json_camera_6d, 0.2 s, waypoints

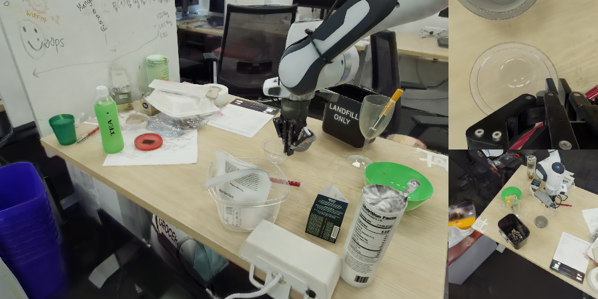R 185 2 854, 0 85 53, 58 44 -69, 9. Camera 522, 2 -85 -53
{"arm": {"position": [0.185, 0.002, 0.854], "rotation": [0.817, -0.305, 0.490, 0.577, 0.438, -0.689], "gripper": 0.009}}

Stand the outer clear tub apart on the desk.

{"arm": {"position": [0.180, 0.003, 0.865], "rotation": [0.820, -0.288, 0.495, 0.572, 0.443, -0.690], "gripper": 0.009}}
